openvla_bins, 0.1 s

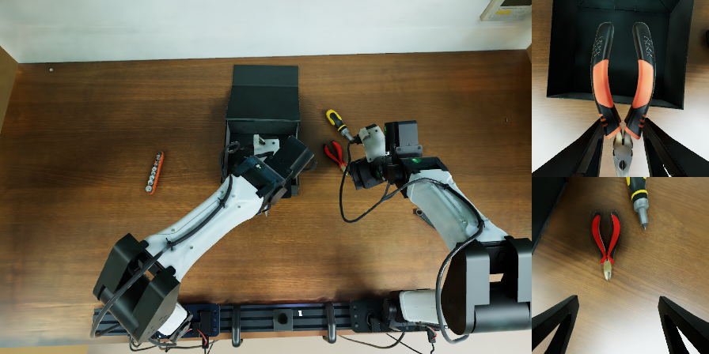R 246 -26 885, -16 -7 98, 93 -36 13, 75. L -2 11 820, -4 -4 100, 100 -6 4, 38. Camera 914, -1 -35 -94

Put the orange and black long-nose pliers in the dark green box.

125 117 133 124 129 124 182 127 116 133 131 129 130 0
